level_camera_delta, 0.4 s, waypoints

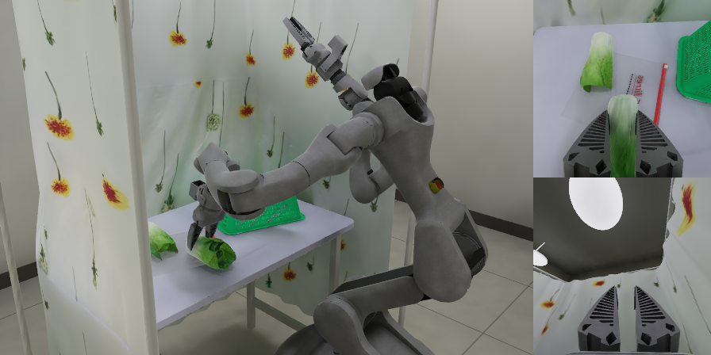R 81 116 1875, -64 -70 32, 45 0 89, 40. L -223 798 1558, -28 91 29, 74 1 68, 60. Camera 857, 0 34 94, 100 0 0

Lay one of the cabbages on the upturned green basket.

R500500500500500500499 L558407617507511506495
